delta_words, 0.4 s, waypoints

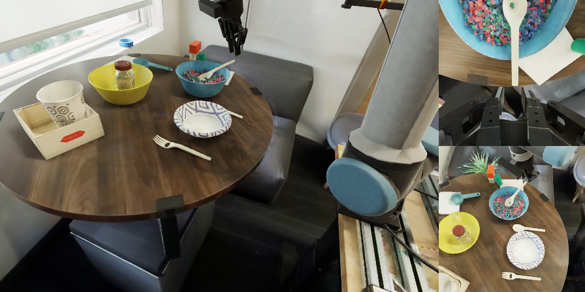R 76 267 792, 23 96 15, -52 0 85, 25. Camera 393, 6 66 75, 100 -10 0

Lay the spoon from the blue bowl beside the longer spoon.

R left 10 down 19 near 1 ccw 1 open 1
